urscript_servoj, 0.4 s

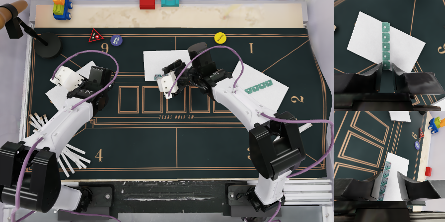R joints 26 127 85 -11 -45 -76, 434 12 45, 8 83 -56, 86 22 45, 50. L joints -14 109 62 -27 -41 -70, 375 303 23, 32 59 -74, 88 -48 0, 29. Camera 209 17 813, 12 -1 -99, -1 -100 1
servoj([0.4453, 2.2115, 1.4868, -0.1859, -0.7841, -1.3228]) # right
rq_move(118) # right
servoj([-0.2386, 1.9013, 1.0771, -0.4789, -0.7216, -1.2138]) # left
rq_move(176) # left

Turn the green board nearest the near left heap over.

servoj([0.4914, 2.0616, 1.2154, 0.2360, -0.8825, -1.5058]) # right
servoj([-0.2390, 1.9030, 1.0754, -0.4888, -0.7210, -1.2254]) # left
rq_move(224) # left
